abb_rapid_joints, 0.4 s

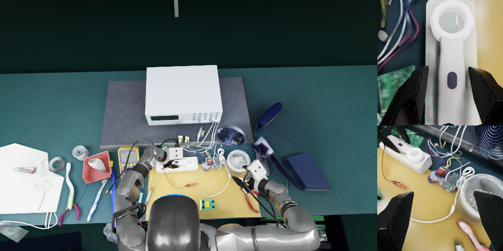R joints -29 -112 71 -17 90 -24 32, 232 -228 187, 58 57 -58, 62 -77 -14, 60. L joints -68 29 -62 43 -18 14 -55, 326 14 53, 0 -58 -82, -100 0 0, 41. Camera 22 -18 1067, 43 -2 -90, -4 -100 0
T_ROB_R: MoveAbsJ [-29.0,-112.3,70.7,-17.1,89.5,-24.2,31.9], vmax, fine, tool0;
T_ROB_R: g_MoveTo 60.3;
T_ROB_L: MoveAbsJ [-67.9,29.3,-62.3,42.9,-18.1,13.6,-54.9], vmax, fine, tool0;
T_ROB_L: g_MoveTo 41.1;

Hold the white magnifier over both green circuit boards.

T_ROB_R: g_MoveTo 60.0;
T_ROB_L: MoveAbsJ [-67.4,29.2,-62.7,42.9,-17.9,13.9,-54.7], vmax, fine, tool0;
T_ROB_L: g_MoveTo 30.8;
